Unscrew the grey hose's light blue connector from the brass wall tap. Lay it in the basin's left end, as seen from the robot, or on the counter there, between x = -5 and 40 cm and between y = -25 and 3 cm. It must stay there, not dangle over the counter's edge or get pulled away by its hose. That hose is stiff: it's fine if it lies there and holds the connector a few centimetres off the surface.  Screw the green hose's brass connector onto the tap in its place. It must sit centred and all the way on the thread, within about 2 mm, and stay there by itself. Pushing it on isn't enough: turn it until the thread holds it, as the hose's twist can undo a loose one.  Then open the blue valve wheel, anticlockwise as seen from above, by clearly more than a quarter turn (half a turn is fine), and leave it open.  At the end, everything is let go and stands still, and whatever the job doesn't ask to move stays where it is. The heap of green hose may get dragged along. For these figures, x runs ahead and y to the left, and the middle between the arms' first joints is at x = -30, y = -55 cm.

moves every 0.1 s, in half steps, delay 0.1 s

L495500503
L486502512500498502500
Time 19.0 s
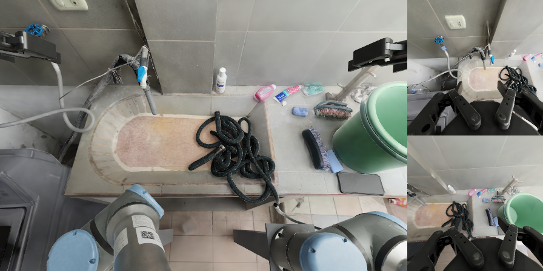C566 R589581326500589546600501499088 L417577328500586551600502498087

L470504526501496504500
L454508540501494506500
L440512552503492506500
L429518565503490508500
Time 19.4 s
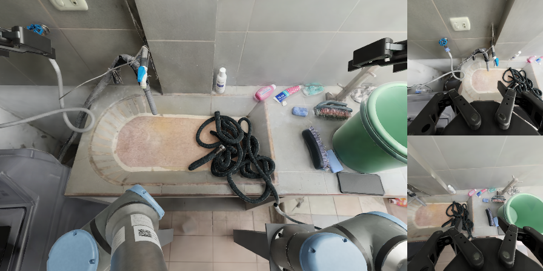C566 R589581326500589546600501499088 L409578334495585552600505501087

L419522574505488509500
L412530583505488511500
L407536590507486511500
L404542598508486513500
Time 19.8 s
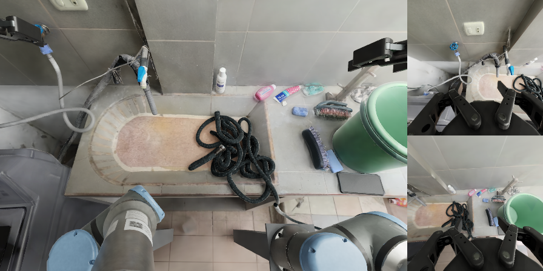C566 R589581326500589546600501499088 L393583349485583554599512509087

L404550600508484513500
L405558602510482514500
L410564601513480512500
L414568599515480512500
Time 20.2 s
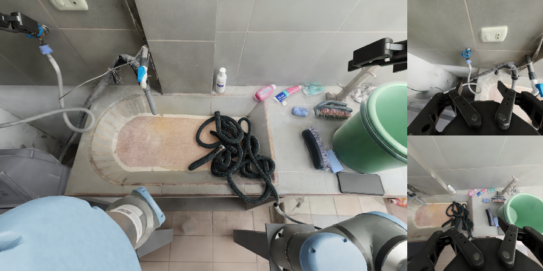C566 R589581326500589546600501499088 L376592367472577557596519521087

L421574594515482512500
L429578589515482510500
L438582582515482510500
L448582574517482508500
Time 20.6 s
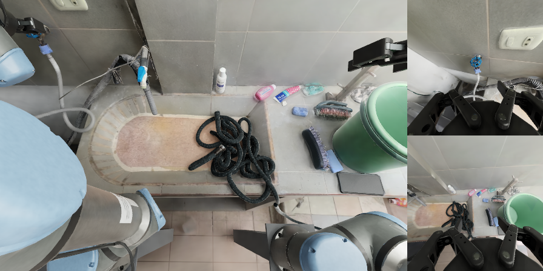C566 R589581326500589546600501499088 L362606384460569560591523535087

L455580566519482511500
L464580556519482509500
L471578547517484506500
L479574537516486504500
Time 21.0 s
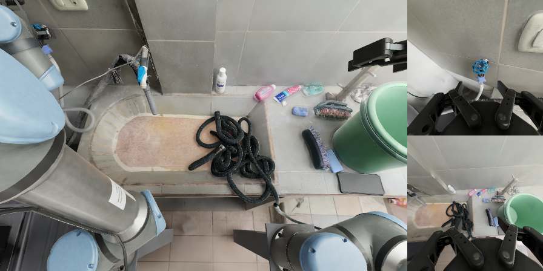C566 R589581326500589546600501499088 L355620395449559562585523547087

L484568530516488504500
L491562523514488504500
L494552515512490504500
L496544512510492503500
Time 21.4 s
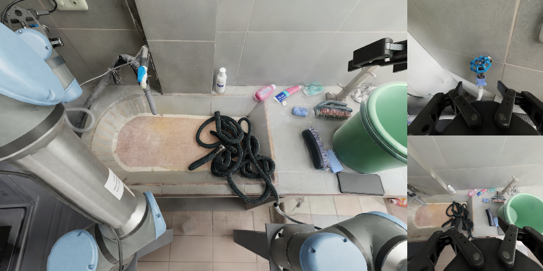C566 R589581326500589546600501499088 L352631399443552563580521556087

L499532508508494503500
L501520504
L502510500
L502504500
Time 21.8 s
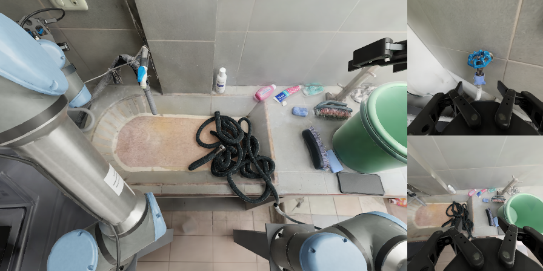C566 R589581326500589546600501499088 L352635400440549563579520559087

hold
hold
hold
L495506505500500500462
L490510511500500500462
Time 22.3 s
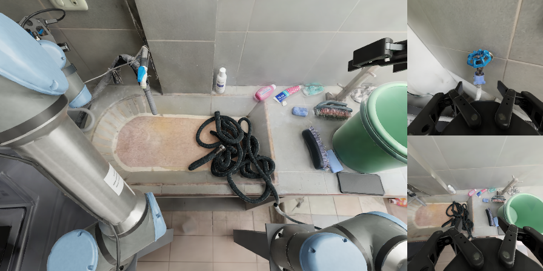C566 R589581326500589546600501499088 L352636400440549563579520559086

L486512516500500500464
L486510514500500500481
L486508512
L488508511
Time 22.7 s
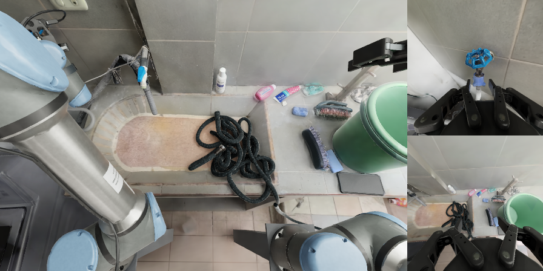C566 R589581326500589545600501499088 L350638403441549563579520558050

L489504509
L491504507
L491504507
L491506507
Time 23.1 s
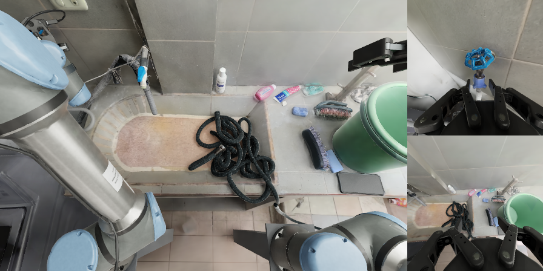C566 R589581326500589545600501499088 L349639404441549563579520558050

L491504507
L491502507
L493502507
L493502505
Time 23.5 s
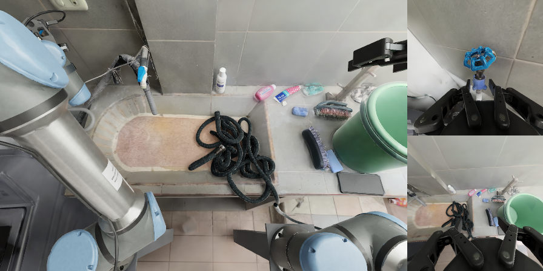C566 R589581326500589545600501499088 L347640405441549563579520558050

L494502503
L494502503
L493502505
L493502505
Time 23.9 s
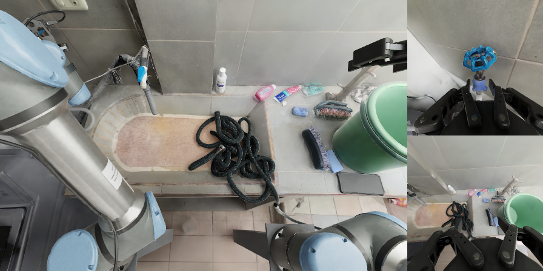C566 R589581326500589545600501499088 L347641406441550563579520558050

L494500503
L495500503
L495500503
L495502505
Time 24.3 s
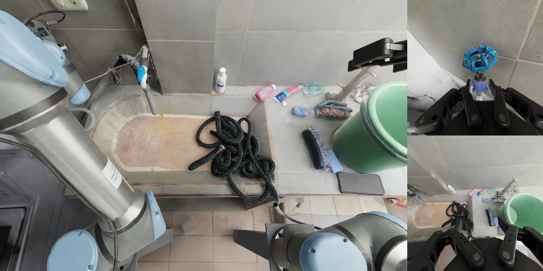C566 R589581326500589545600501499088 L346641407441549563579520558050

L494502503
L493500505
L494500503
L495500503
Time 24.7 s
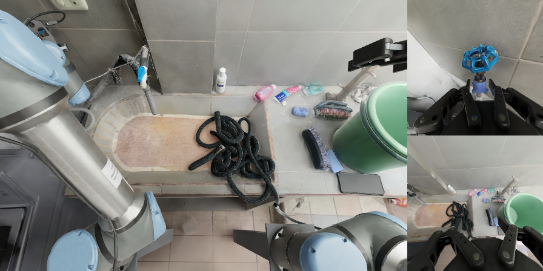C566 R589581326500589545600501499088 L346642407440549563579520558050

hold
hold
hold
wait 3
L500498500502504498488
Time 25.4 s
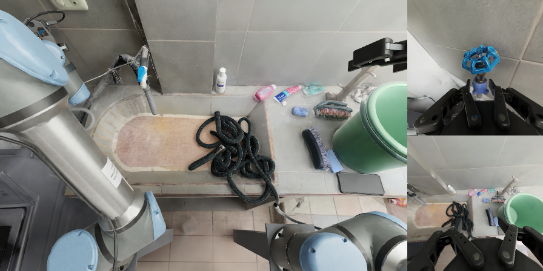C566 R589581326500589545600501499088 L345642407440549563579520558050

L502498500500506498488
L502500498501510496489
L504498499501510496500
L504498501501518492500
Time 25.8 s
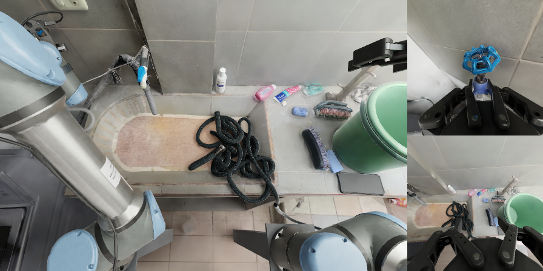C566 R589581326500589545600501499088 L345642408445550567582518554038

L504498501501522490500
L506498503502528488500
L506498501502528488500
L506498501502530488500
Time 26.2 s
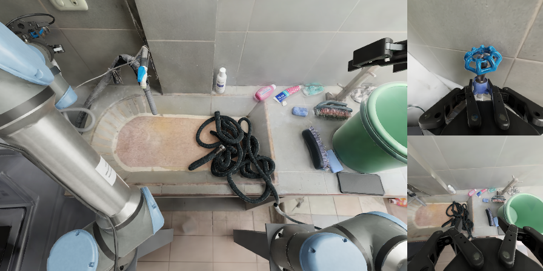C566 R589581326500589545600501499088 L346642408460553575590511541038

L506498501502530488500
L506498501502530488500
L508498501502530488500
L508498501502530488500
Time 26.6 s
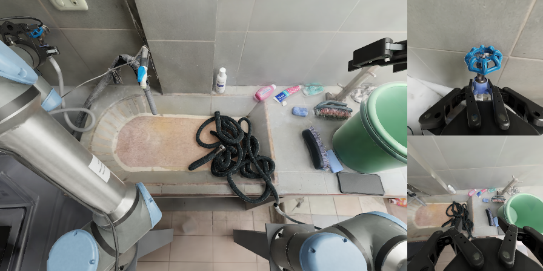C566 R589581326500589545600501499088 L347642408479555581597504523038

L506498501502530488500
L506498501502530488500
L508498501504530486500
L508498501504530486500
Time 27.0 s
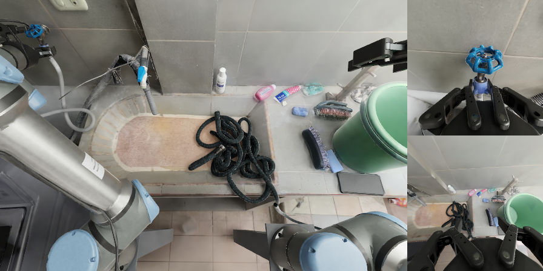C566 R589581326500589545600501499088 L348642408499554584600496504038

L508498501502532488500
L506498501502532488500
L506498501502530488500
L506498499502530486500
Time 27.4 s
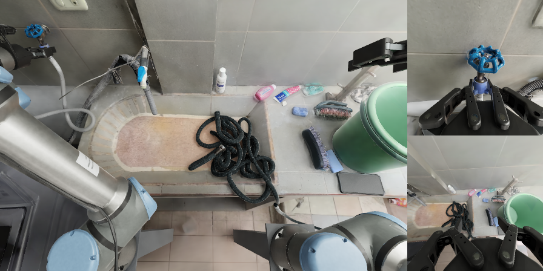C566 R589581326500589545600501499088 L349642409520552583598488484038

L506498499502530488500
L508498499502530488500
L508498499502530488500
L506498499502530488500
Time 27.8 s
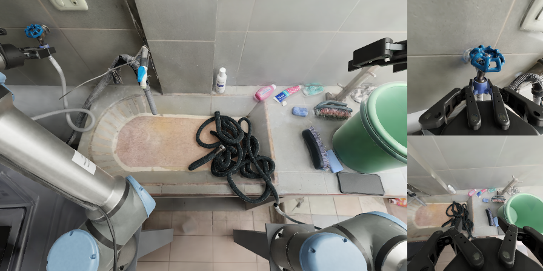C566 R589581326500589545600501499088 L350642408539550578592481466038

L506498499504532486500
L506500497504530488500
L506500497502528488500
L506500497501526490500
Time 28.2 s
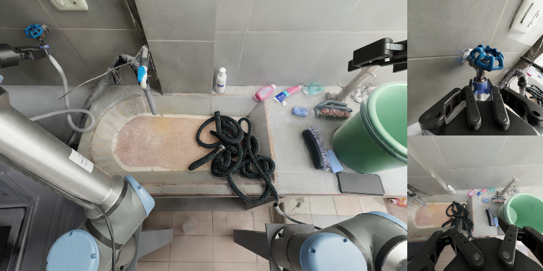C566 R589581326500589545600501499088 L351642408557545569582475449038

L504500499502526488500
L505500497501524490461
L505500497501524490461
L505500497501524492462
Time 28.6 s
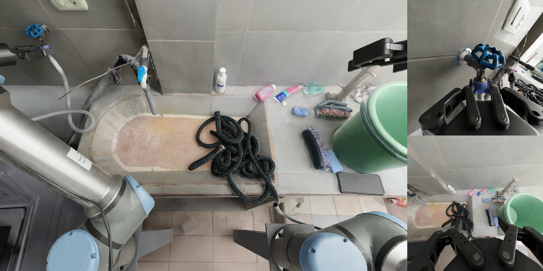C566 R589581326500589545600501499088 L351642407569540560572470437037

L505500497501524490490
L505500497501522492490
L505502497501520492490
L505502497501520492490
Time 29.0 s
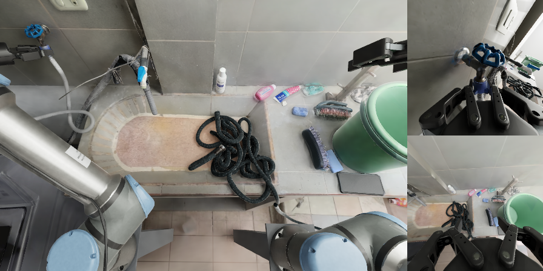C566 R589581326500589545600501499088 L352642407580535548559466426037

L505500497501518492490
L504500499501518492490
L504500499501516494490
L504502499501510496490
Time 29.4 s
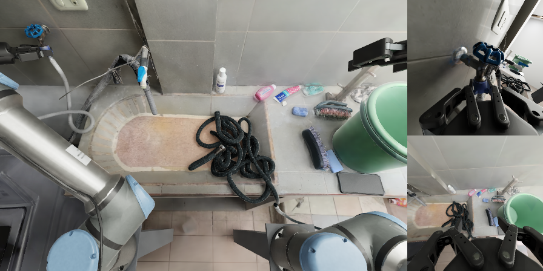C566 R589581326500589545600501499088 L352642406586531540550465421037

L504504499
L504504499
L502502498
L503504496
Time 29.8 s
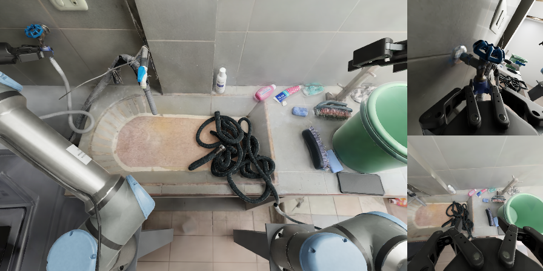C566 R589581326500589545600501499088 L352643406587530539549464420037

hold
hold
hold
hold
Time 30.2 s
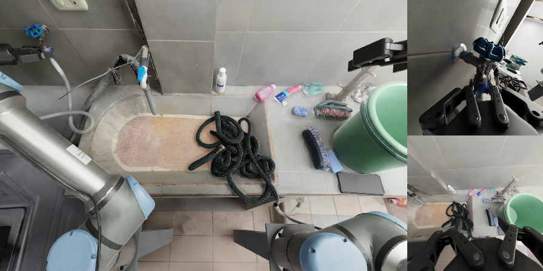C566 R589581326500589545600501499088 L353643406587530539548464420037

hold
L500506498
L499520492
L500526488
L499518490
L501506496
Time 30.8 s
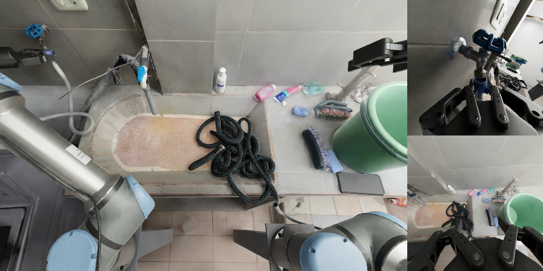C566 R589581326500589545600501499088 L353647404587530539548464420037

hold
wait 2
L502500498500502502490
L512504489501504504490
L523508477503510510490
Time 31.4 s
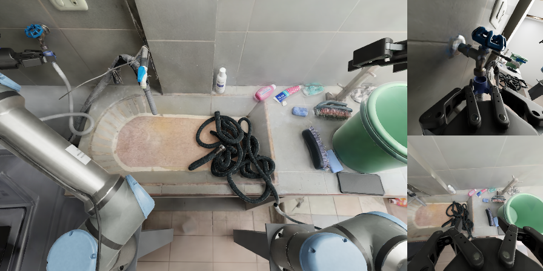C566 R589581326500589545600501499088 L353647403587531538548465420037

L537514463504514517490
L547518452505518523490
L557524439504522527490
L562528428506524531490
